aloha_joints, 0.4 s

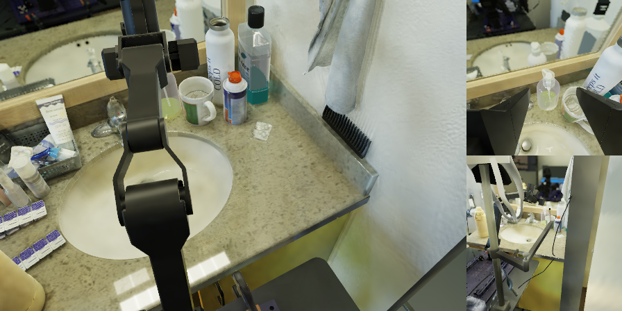R joints -18 113 103 -23 0 0, 550 -175 248, 80 -26 -54, -30 -95 0, 58. Camera -125 -12 725, 56 -30 -77, -48 -88 -1
[-0.308, 1.968, 1.802, -0.397, 0.001, -0.001, 0.67]

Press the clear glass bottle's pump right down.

done
